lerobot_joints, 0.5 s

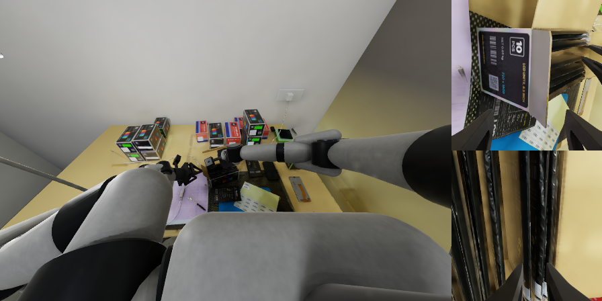R joints -50 9 -81 -81 -17 45 -39, 511 67 132, 32 12 -94, 88 34 35, 17. L joints 11 70 -9 -116 118 37 8, 430 204 144, 43 -64 -64, 24 -60 76, 53. Torso joints 709. Base. Camera 64 58 701, 69 0 -72, 0 -100 0
{"right_j1.pos": -49.6, "right_j2.pos": 9.5, "right_j3.pos": -81.3, "right_j4.pos": -81.4, "right_j5.pos": -16.6, "right_j6.pos": 45.4, "right_j7.pos": -39.4, "right_grip.pos": 19, "left_j1.pos": 10.8, "left_j2.pos": 69.5, "left_j3.pos": -9.3, "left_j4.pos": -116.2, "left_j5.pos": 117.6, "left_j6.pos": 36.6, "left_j7.pos": 7.7, "left_grip.pos": 59, "t1.pos": 709.3, "forward.pos": 0.0, "left.pos": 0.0, "turn_left.pos": 0.0}

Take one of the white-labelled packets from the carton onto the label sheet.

{"right_j1.pos": -48.6, "right_j2.pos": 9.2, "right_j3.pos": -81.3, "right_j4.pos": -80.2, "right_j5.pos": -17.2, "right_j6.pos": 44.7, "right_j7.pos": -39.4, "right_grip.pos": 18, "left_j1.pos": 8.6, "left_j2.pos": 65.8, "left_j3.pos": -11.7, "left_j4.pos": -113.3, "left_j5.pos": 115.3, "left_j6.pos": 36.8, "left_j7.pos": 7.9, "left_grip.pos": 60, "t1.pos": 709.3, "forward.pos": 0.0, "left.pos": 0.0, "turn_left.pos": 0.0}
